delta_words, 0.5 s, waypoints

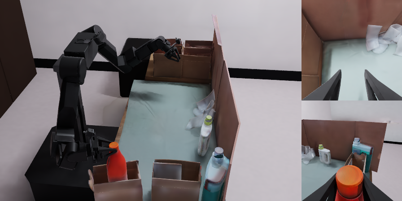R -155 905 974, 99 1 16, 16 -3 -99, 39. L 184 961 1897, 72 66 -22, -24 -6 -97, 40. Camera 1193, 0 56 83, 100 0 0

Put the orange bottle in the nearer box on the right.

R right 2 down 45 near 1 tipaway 2 cw 1 close 39 L right 54 up 6 away 121 tipaway 7 ccw 6 tipleft 23 close 1
